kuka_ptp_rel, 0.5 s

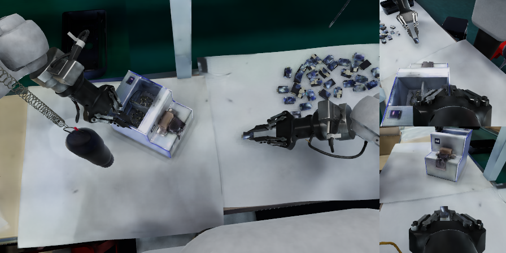R joints -116 0 58 118 47 -4 -43, 325 -158 43, 14 76 -64, 98 -18 -1, 18. L joints 111 46 -61 -98 -62 -21 67, 358 130 127, -36 -53 -77, -83 56 0, 5. Camera 121 23 879, 28 -3 -96, -12 -99 0

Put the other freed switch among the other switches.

R: PTP_REL {A1 0.37, A2 -2.83, A3 0.60, A4 -14.14, A5 0.33, A6 12.46, A7 -15.52}
R: GRIP(0.0)
L: GRIP(0.0)
